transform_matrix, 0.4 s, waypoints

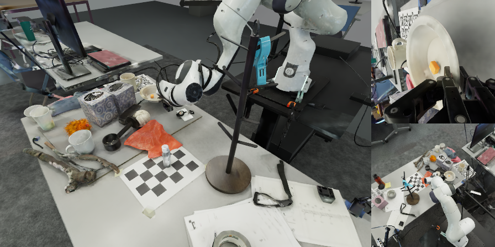R 548 -411 81, -18 -83 -54, 11 53 -84, 14. Camera 1091 308 657, -55 -54 -64, -71 71 0
matrix: -0.978 0.108 -0.176 0.548 0.207 0.525 -0.825 -0.411 0.003 -0.844 -0.536 0.081; gripper: 0.014

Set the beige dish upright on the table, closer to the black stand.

matrix: -0.989 0.079 -0.123 0.472 0.146 0.530 -0.835 -0.283 0.000 -0.844 -0.536 0.094
